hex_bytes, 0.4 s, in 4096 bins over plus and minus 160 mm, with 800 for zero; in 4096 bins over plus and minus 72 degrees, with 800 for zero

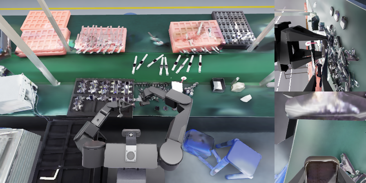R 20 1239 540, -22 97 -6, -25 1 97, 36. L -86 1215 518, 97 17 16, -16 99 -5, 8. Camera 1352, -2 88 47, 100 2 0

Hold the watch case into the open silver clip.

8107FF8058098017FABCE7F080F8F48007FB803FFF
